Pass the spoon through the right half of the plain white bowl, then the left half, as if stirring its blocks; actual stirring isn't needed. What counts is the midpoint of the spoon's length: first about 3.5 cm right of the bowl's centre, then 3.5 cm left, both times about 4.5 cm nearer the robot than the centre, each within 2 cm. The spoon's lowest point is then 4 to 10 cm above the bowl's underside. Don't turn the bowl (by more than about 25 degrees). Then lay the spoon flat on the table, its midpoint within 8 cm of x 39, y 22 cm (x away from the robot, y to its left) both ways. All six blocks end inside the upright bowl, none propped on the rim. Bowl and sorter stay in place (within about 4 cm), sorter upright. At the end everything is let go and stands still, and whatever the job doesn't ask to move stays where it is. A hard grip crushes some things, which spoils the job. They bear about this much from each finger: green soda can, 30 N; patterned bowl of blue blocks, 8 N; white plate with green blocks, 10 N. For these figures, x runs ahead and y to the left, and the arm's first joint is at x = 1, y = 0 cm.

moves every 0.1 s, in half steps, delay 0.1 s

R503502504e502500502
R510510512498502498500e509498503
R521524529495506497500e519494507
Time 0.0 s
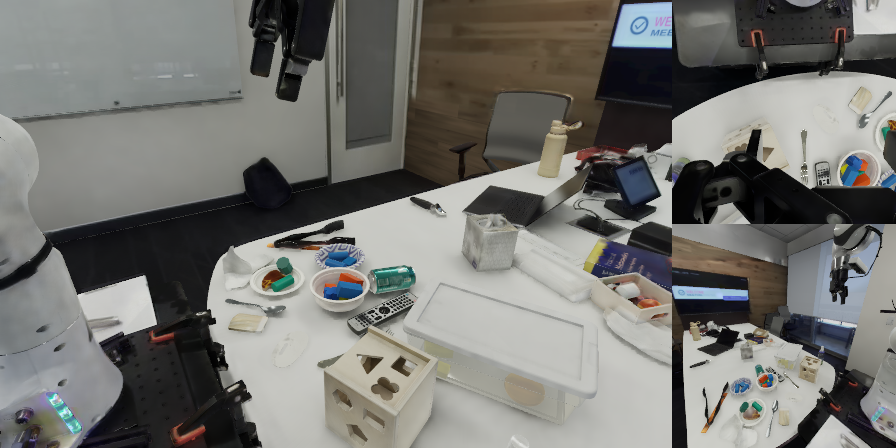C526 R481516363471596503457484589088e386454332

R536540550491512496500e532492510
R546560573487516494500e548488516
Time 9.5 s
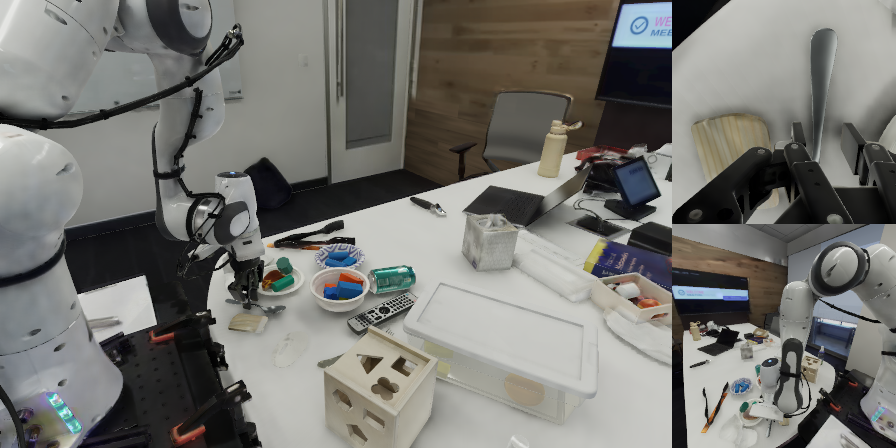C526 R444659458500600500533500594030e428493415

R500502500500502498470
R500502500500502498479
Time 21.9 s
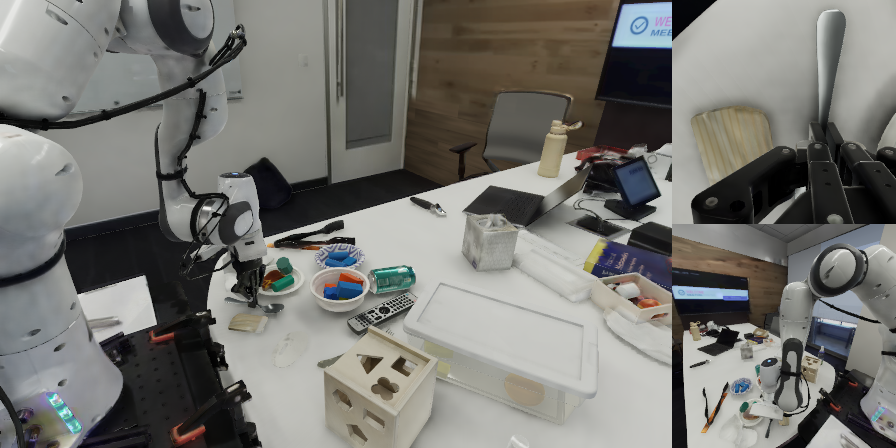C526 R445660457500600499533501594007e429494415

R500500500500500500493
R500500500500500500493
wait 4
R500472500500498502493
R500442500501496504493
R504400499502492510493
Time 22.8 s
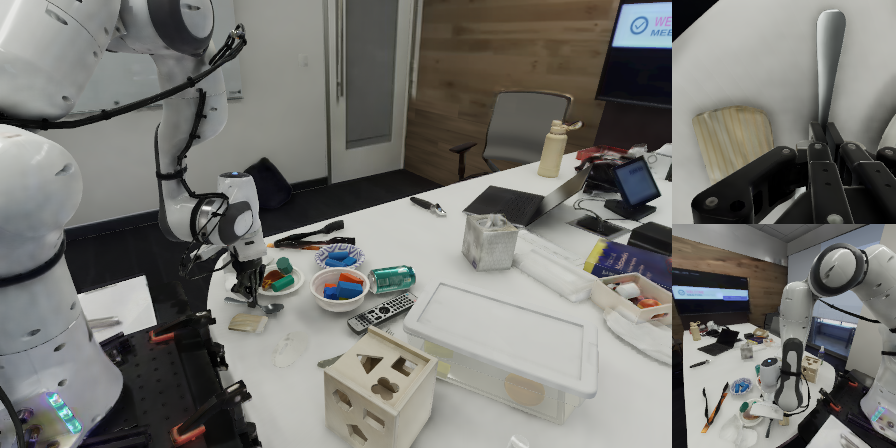C526 R445658458500600499533501594007e429492414

R506364499500490512493
R525346491501482518493
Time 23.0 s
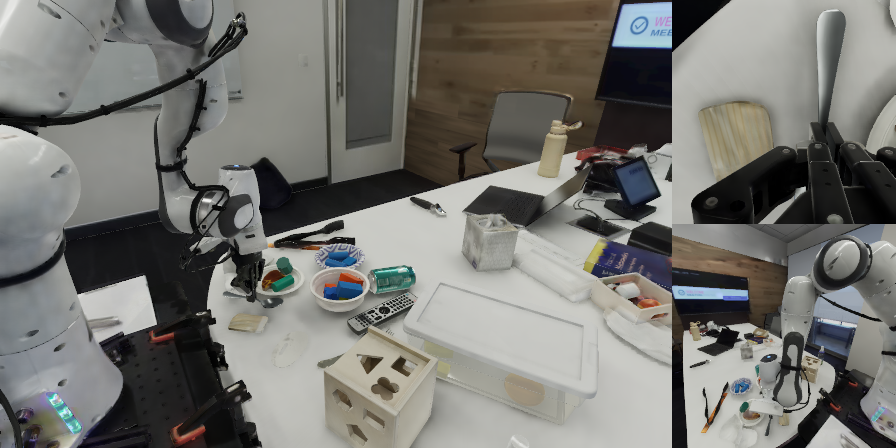C526 R445651458496600499531502595007e431486409

R542342486502476524493
R567364478503470528493
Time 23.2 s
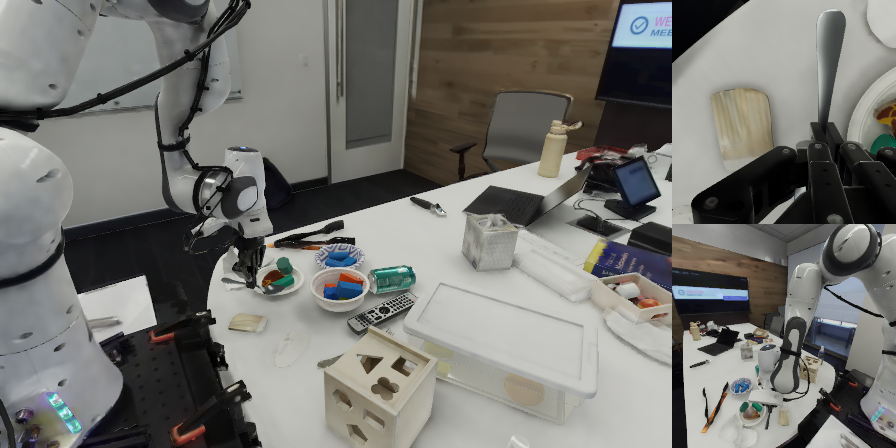C526 R447639459491600499525504597007e435479400

R585392475502468532493
R589428476502468534493
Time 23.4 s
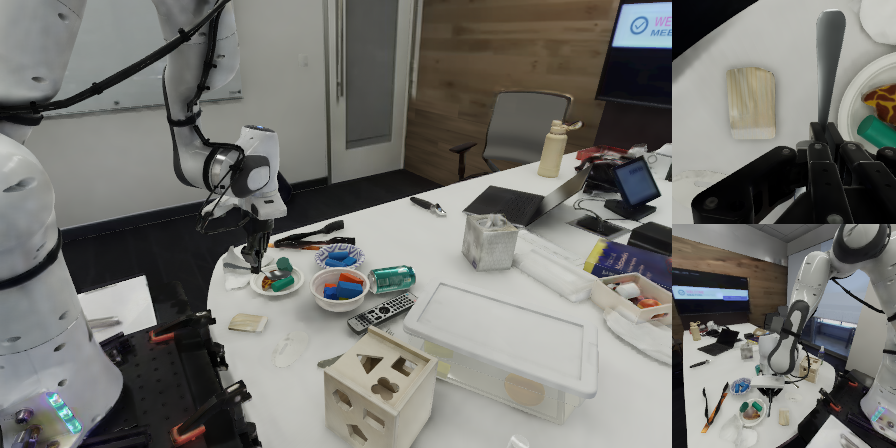C526 R453629455483599497517505598007e439473391

R587456488504470536493
R562480507505478530493
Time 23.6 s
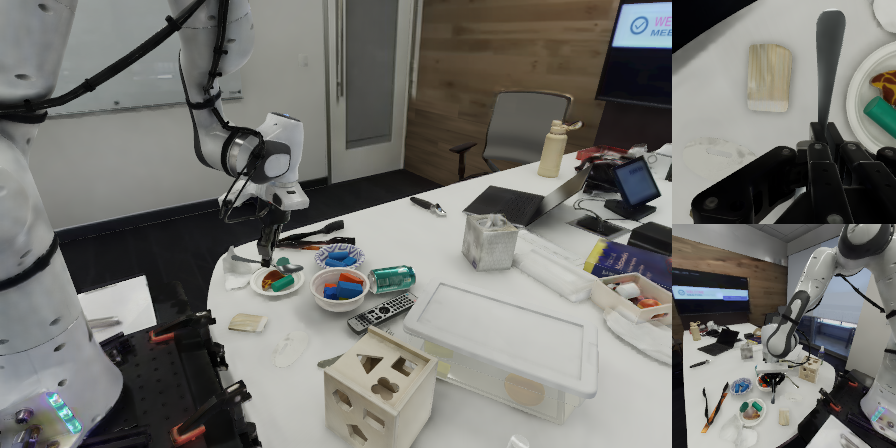C526 R461624451476597495508507599007e444471385

R564494515505478530493
R566502518504476532493
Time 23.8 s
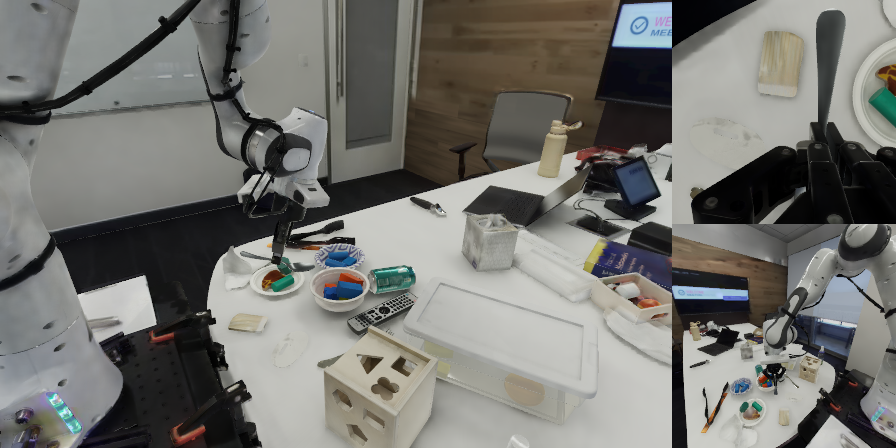C526 R466622449470595494502507600007e447472382

R557508524505480528493
R571510524505480530493
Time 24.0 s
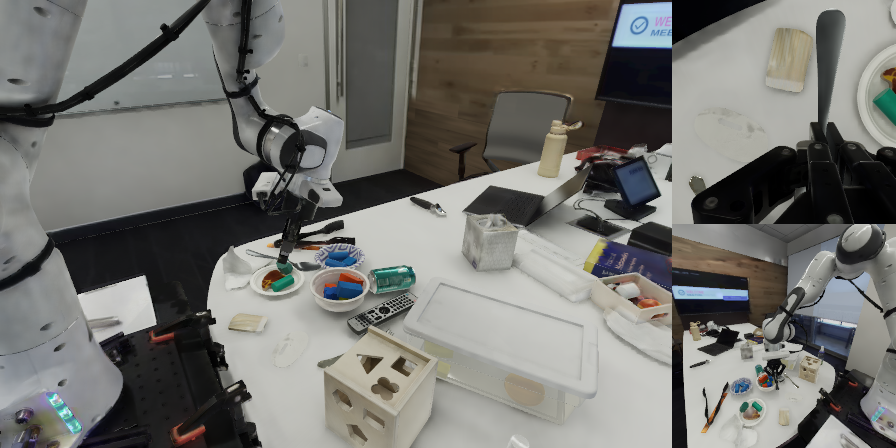C526 R470620449464593491494507600007e451474381

R581510520506478531493
R571512522505482528493
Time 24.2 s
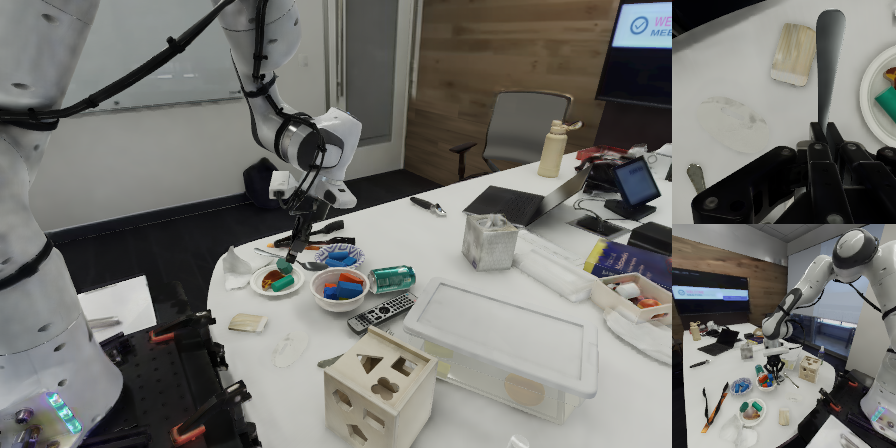C526 R474620448458590489488506599007e455477381

R577522521505482526493
R575530519504484524493
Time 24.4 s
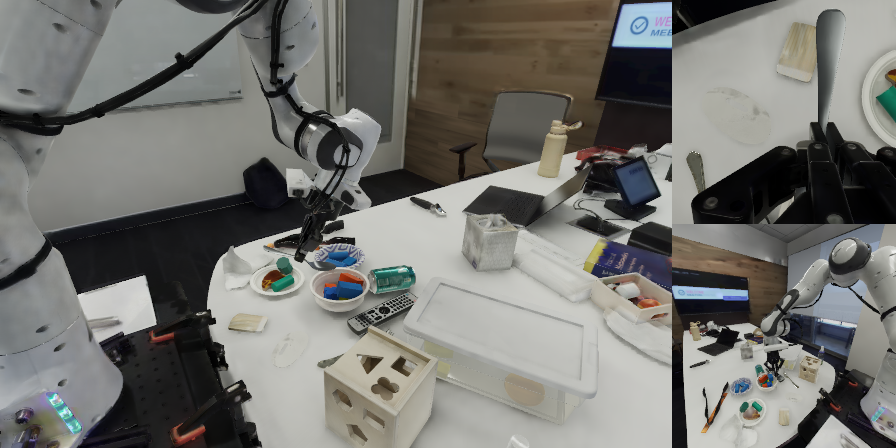C526 R479619447453587488483504598007e458481381

R572536515502484520493
R566538515501488516493
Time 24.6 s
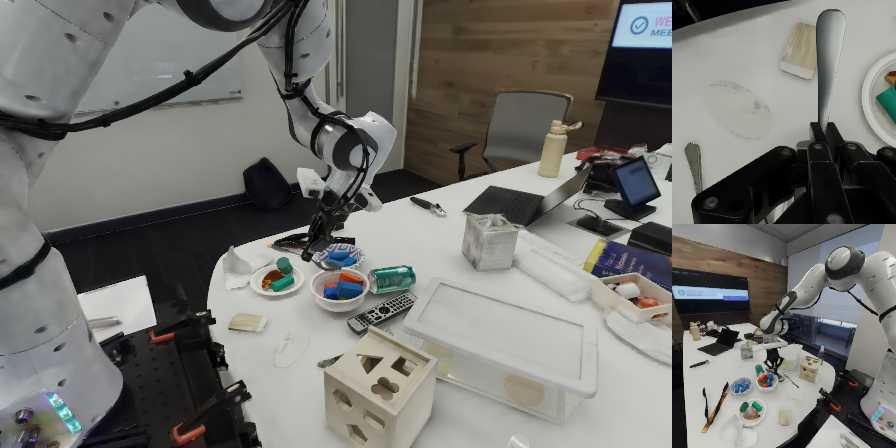C526 R483619448448585487478502598007e462485381

R557544512500492510493
R549548512499494506493
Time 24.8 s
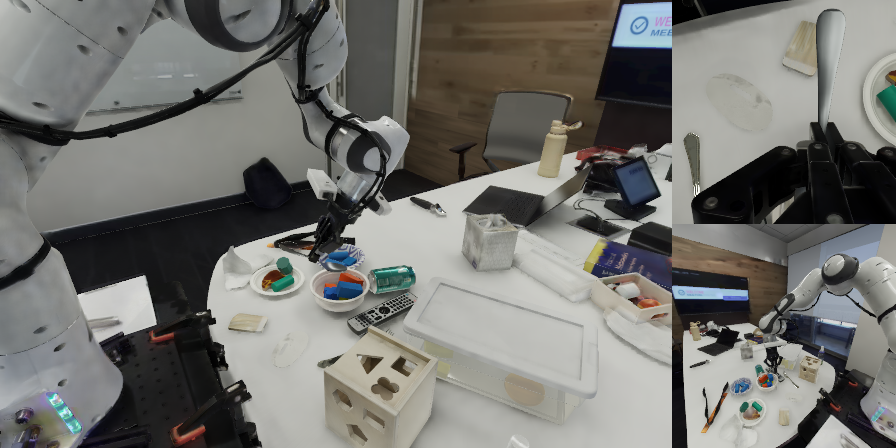C526 R486620448445583486476500597007e465489381

R542548509
R536546508
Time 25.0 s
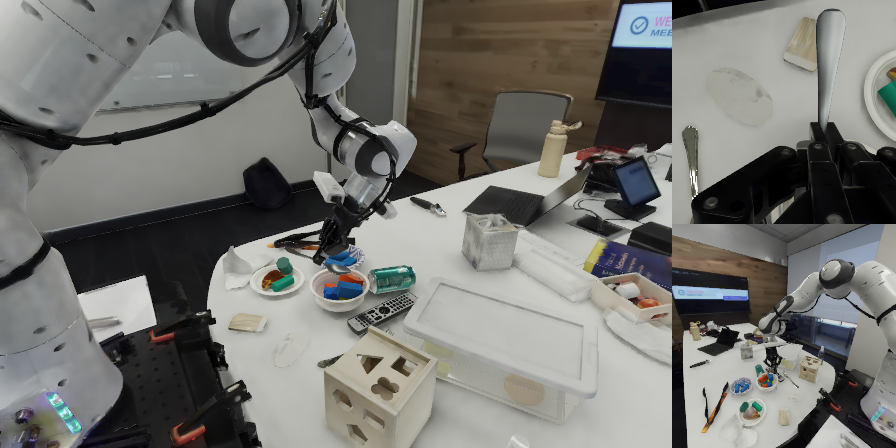C526 R488622448444582486475499597007e467492382

R534544506
R533540504
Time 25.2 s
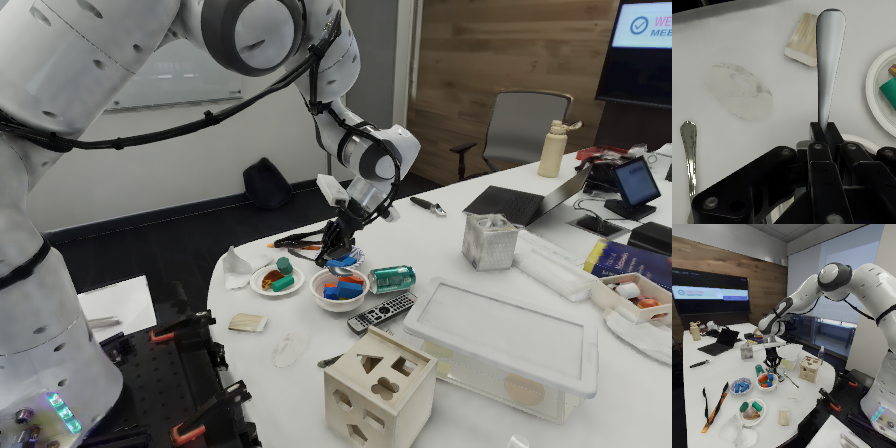C526 R489623448444581486475499597007e468494382

R533540502
R531538503
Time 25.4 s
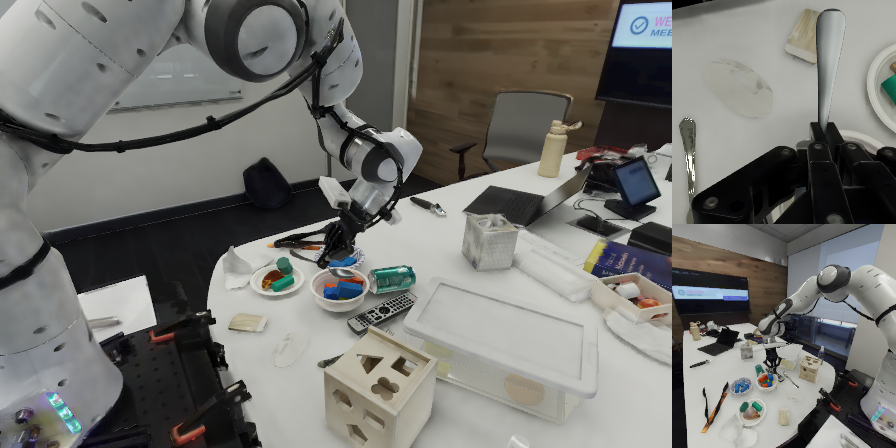C526 R490624448444581486475499597007e468495382

R527536503
R523532504
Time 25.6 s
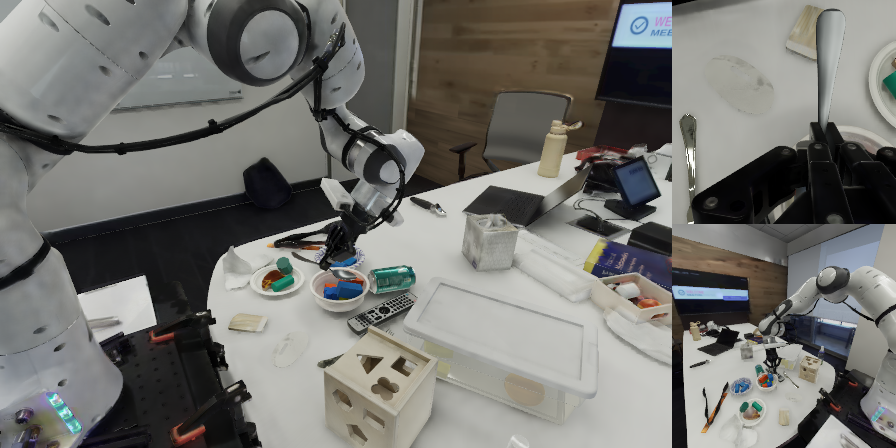C526 R491625448444581486475499597007e469496382

R519528503
R519526503
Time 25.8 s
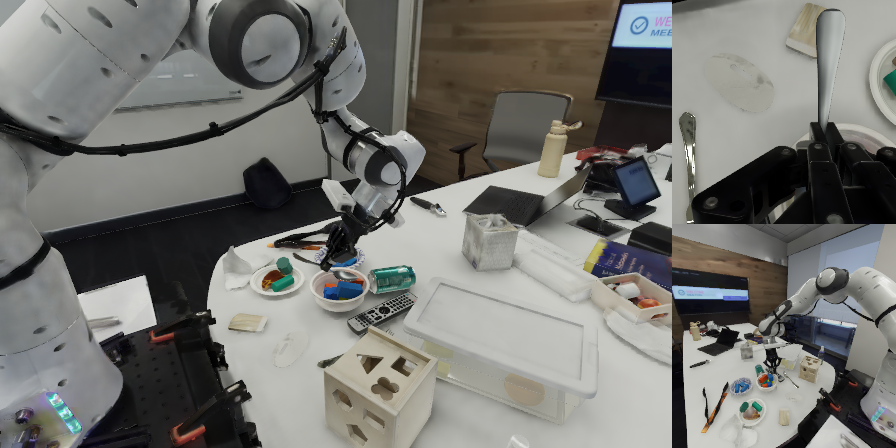C526 R491626448443581486475499597007e469497383

R517524503
R515522503
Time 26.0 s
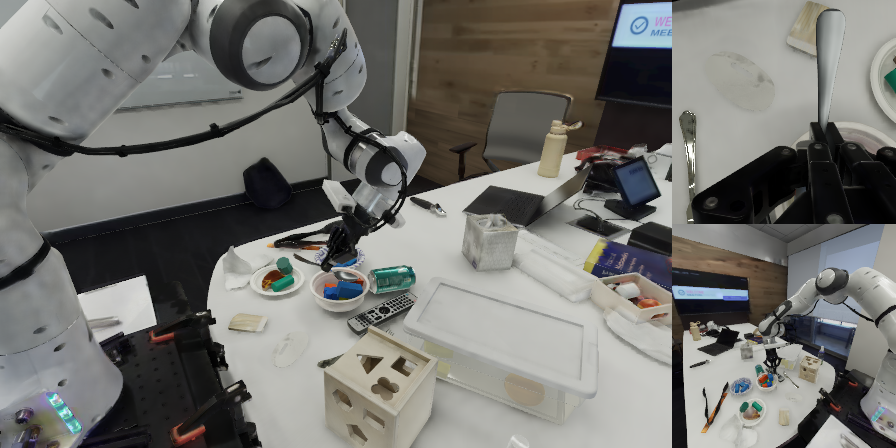C526 R493627448444582486474499597007e469498383

R509518504
R505510503
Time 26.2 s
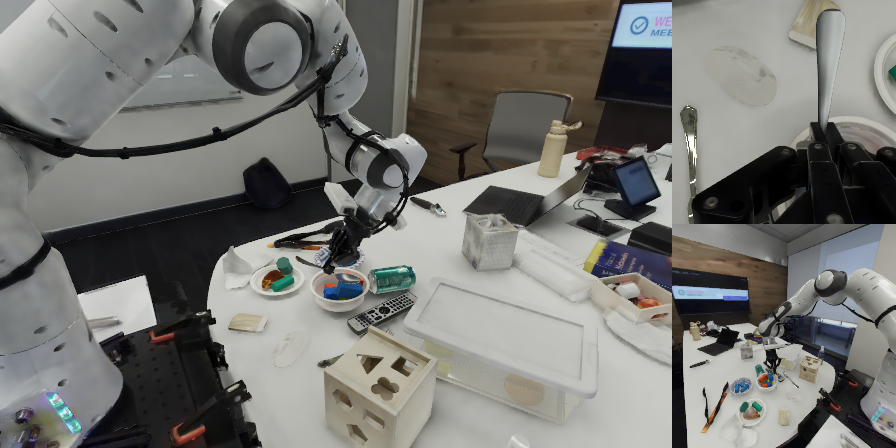C526 R493628448444582485474500597007e469499384

R502502502
hold
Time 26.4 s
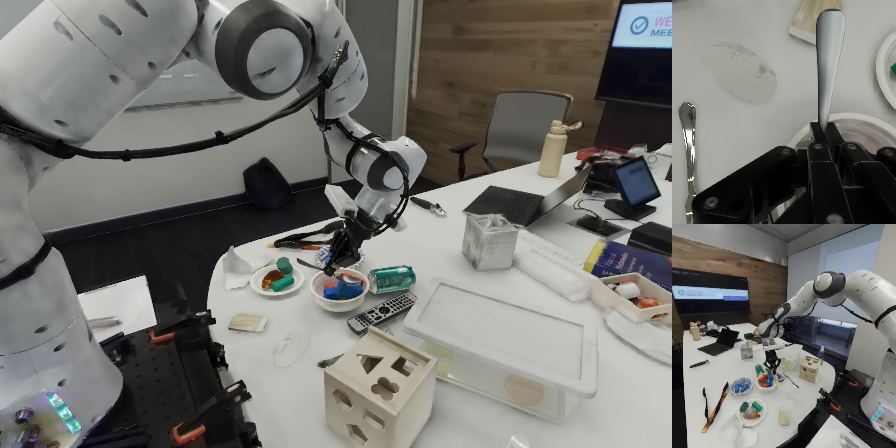C526 R494629449445582485474500596007e470500385

R500494498
R500496498
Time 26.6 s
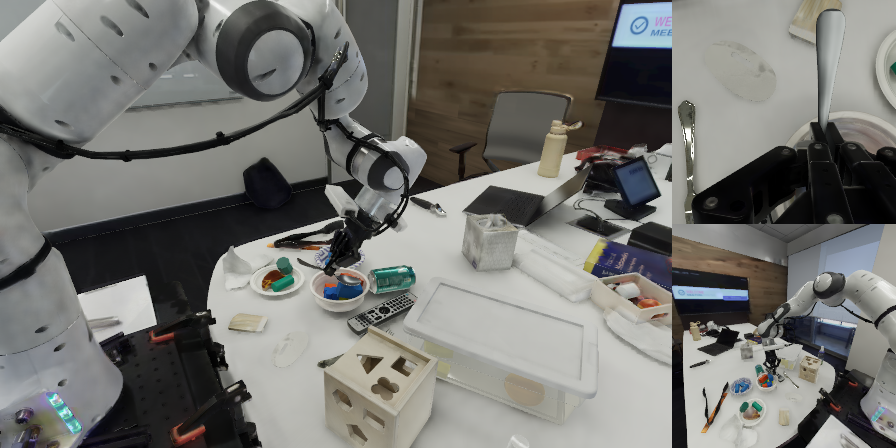C526 R494629449445582485474500596007e469500385

R497496496
R497496496
R497496496
R497496496
R497496496
R497496496
R497496496
R497496496
R497498496
R497498496
R498498498
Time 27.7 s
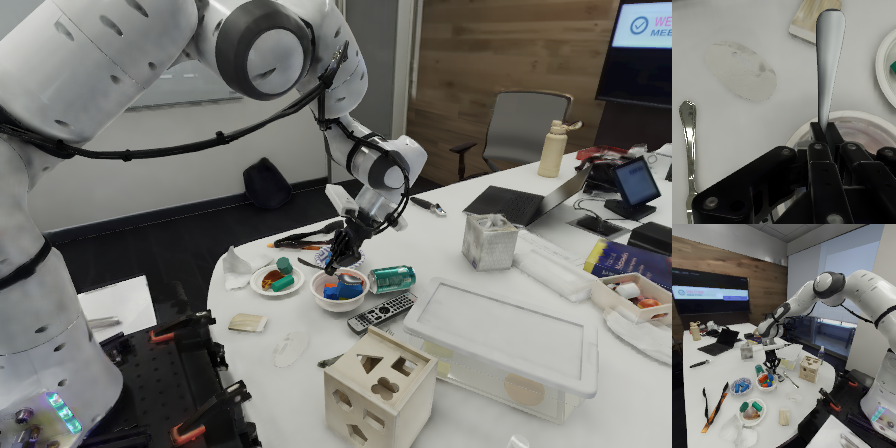C526 R494629448445582485474501597007e469500385

R498500498
hold
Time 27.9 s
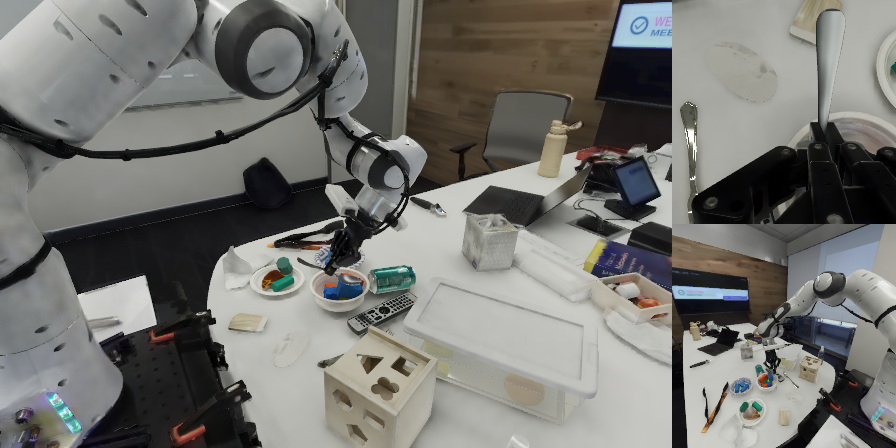C526 R494629448445582484474501597007e469500385

hold
hold
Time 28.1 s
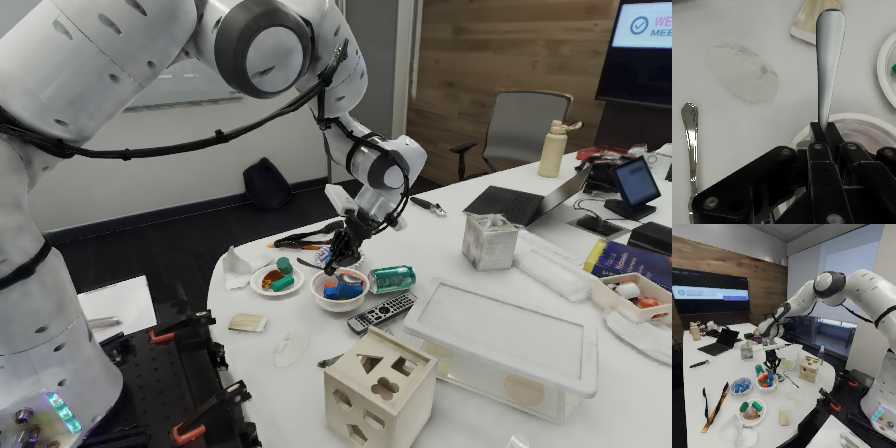C526 R494629448445582484474501597007e469500385

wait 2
R488502524
R476504547
R462506570
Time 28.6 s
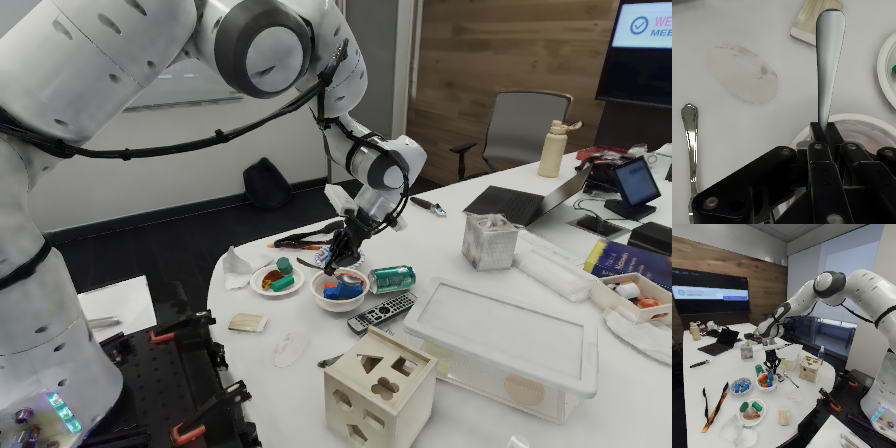C526 R493628449445582484474501597007e469500385

R454510585
R462512582
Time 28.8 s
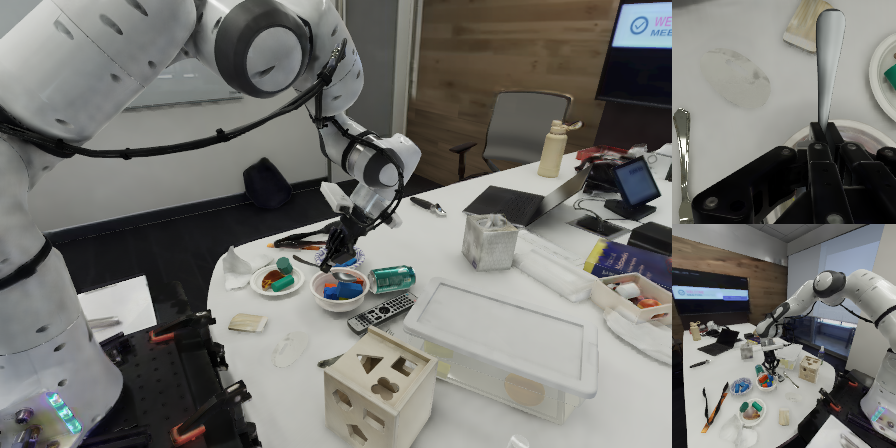C526 R489628453445582483473502596007e468500387

R475516576
R485518564505502503493
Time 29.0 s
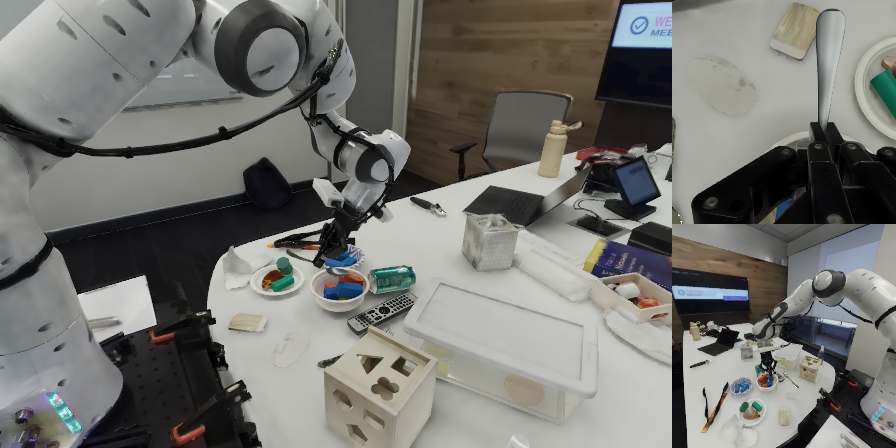C526 R486628457446582482472503596007e467500389

R492518556505504503493
R489518553505506503493
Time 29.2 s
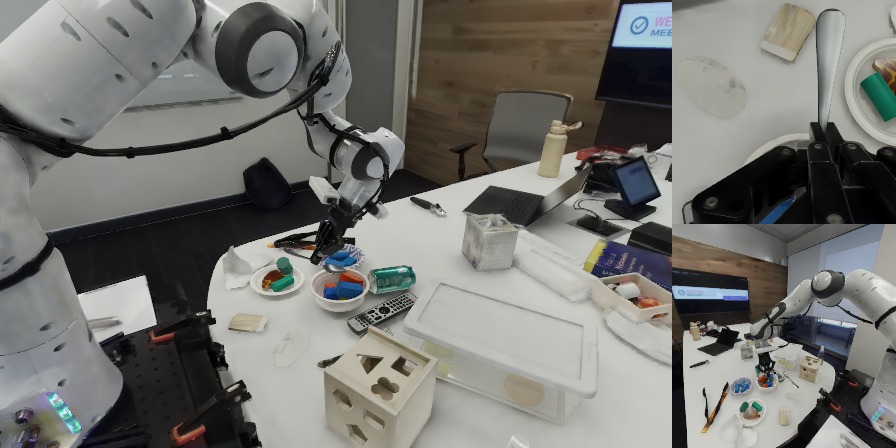C526 R485628459446582482472503596007e466501391

R487516551505506503493
R476516535505516493493
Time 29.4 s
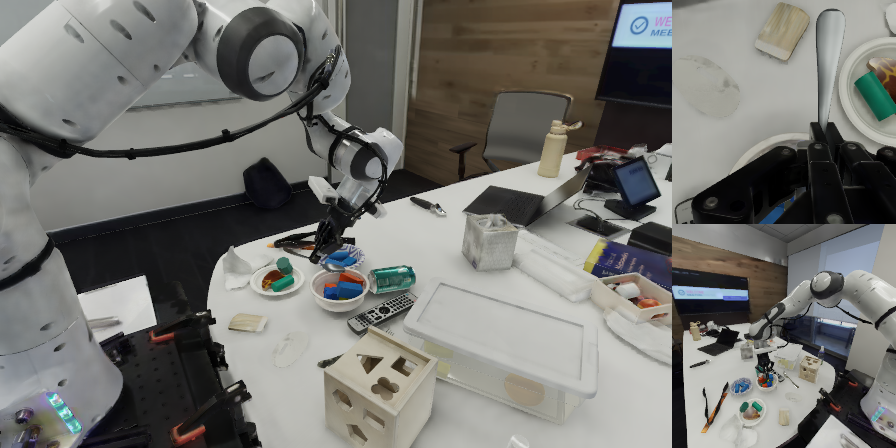C526 R484628461446582482472503596007e466501391

R467516518503526483493
R457516496503536473493
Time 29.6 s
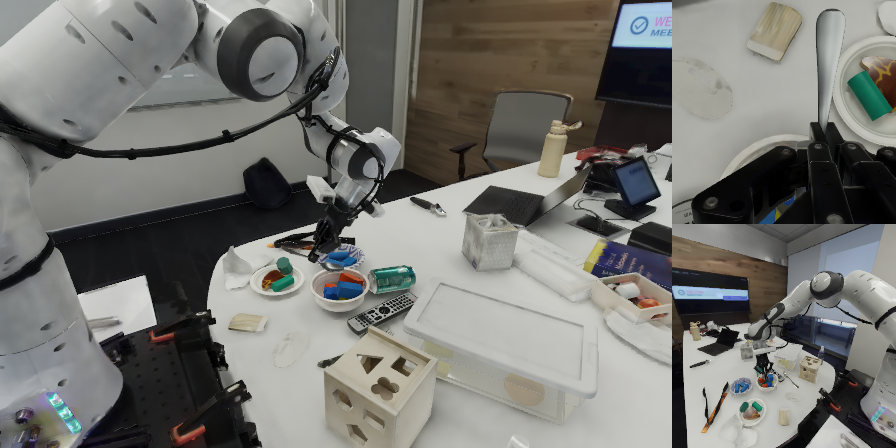C526 R483630463448584485477503597007e465500391

R446508473500538467493
R444498457500540464493
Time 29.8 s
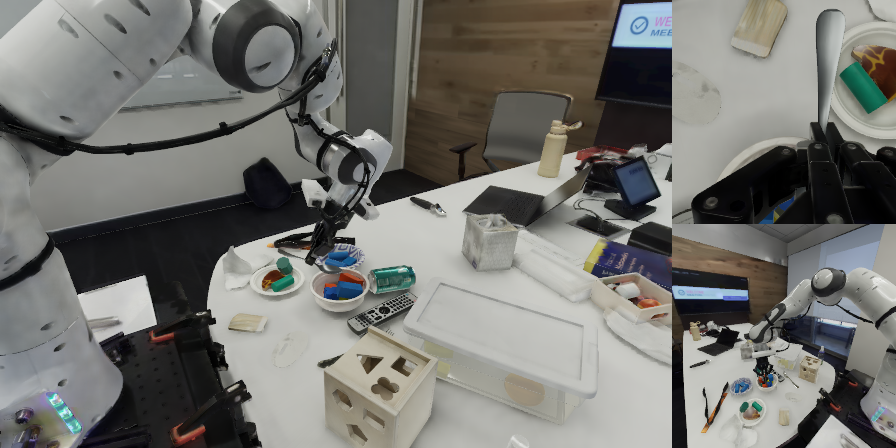C526 R480632463453588490486504599007e463496390

R446494449497542462493
R450498446497542462493
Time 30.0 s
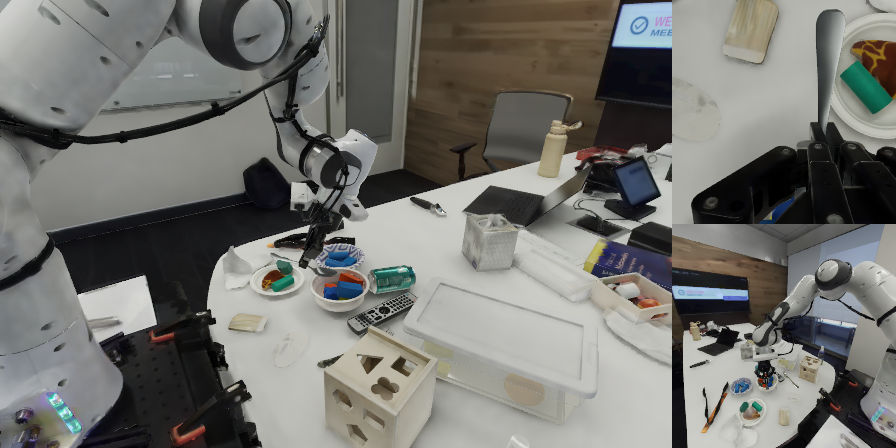C526 R476633461460591493497506600007e460489389

R450502446497542460493
R453514452497542460493
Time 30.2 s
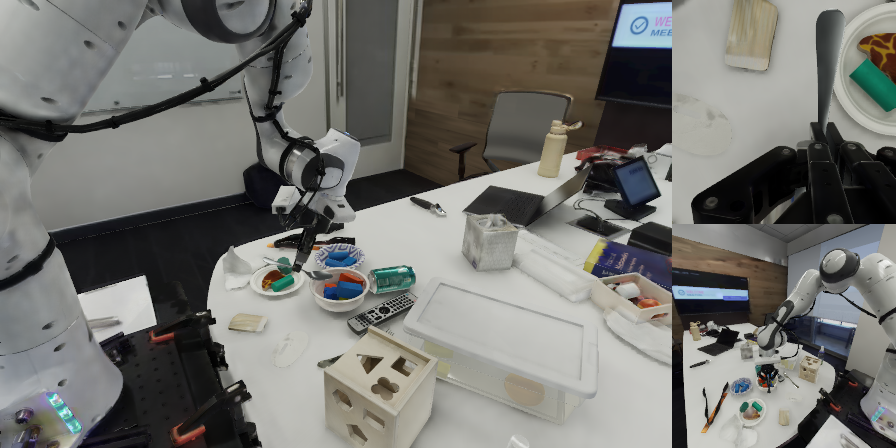C526 R473634457468595496508507599007e455484389

R455522455499542460493
R461542462499540460493
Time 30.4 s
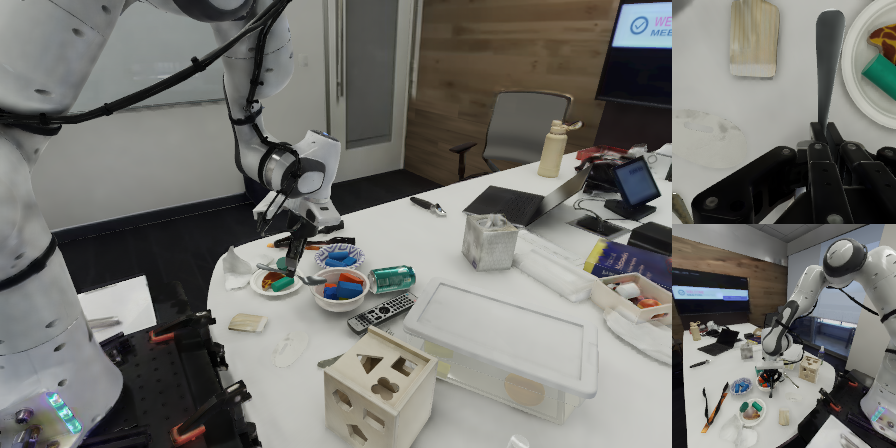C526 R469636453477597498519507598007e450480390

R466558468499538460493
R478570480498530468493
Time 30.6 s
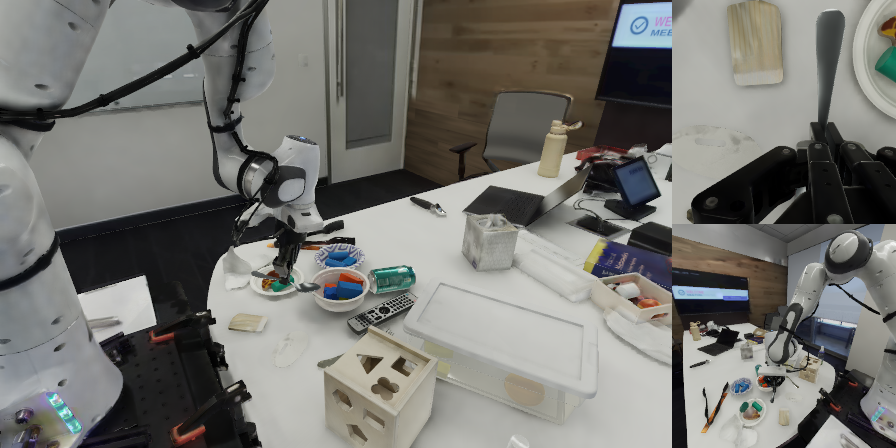C526 R466640450487599499530505595007e445479394

R488574492500522476493
R498574502501516482493
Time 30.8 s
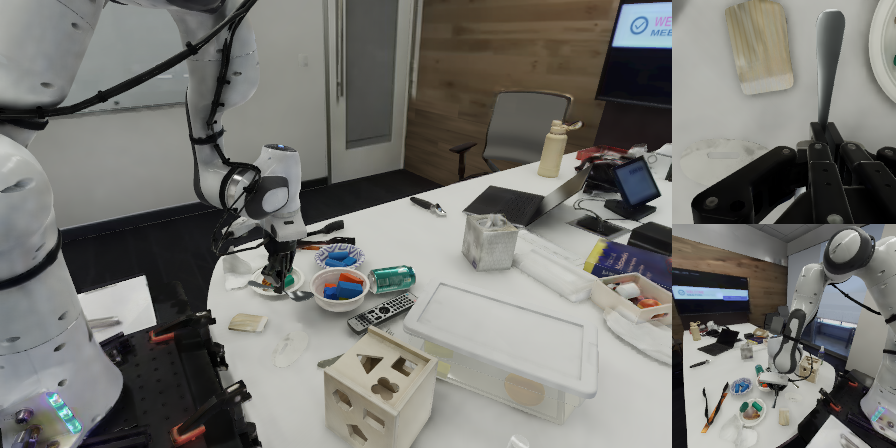C526 R464644447494600499537504593007e441481399

R509570506501512486493
R512564510500506490493
